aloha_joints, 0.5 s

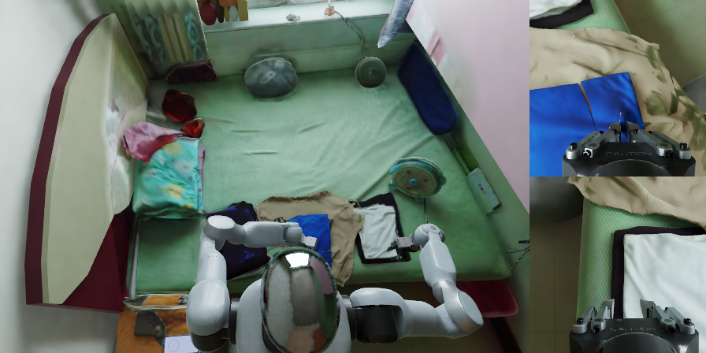R joints -60 31 15 63 -22 23 -66, 291 -551 62, -1 18 -98, 100 5 0, 38. L joints 3 -83 82 -71 -31 24 27, 296 -178 38, -16 -43 -89, -94 35 0, 10. Camera -23 49 1462, 49 1 -87, -2 -100 -2
[0.045, -1.451, 1.425, -1.234, -0.538, 0.411, 0.479, 0.10, -1.045, 0.534, 0.266, 1.107, -0.385, 0.407, -1.148, 0.38]

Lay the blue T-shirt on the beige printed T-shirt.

[0.049, -1.453, 1.429, -1.230, -0.537, 0.412, 0.477, 0.00, -1.044, 0.532, 0.264, 1.105, -0.384, 0.409, -1.144, 0.37]
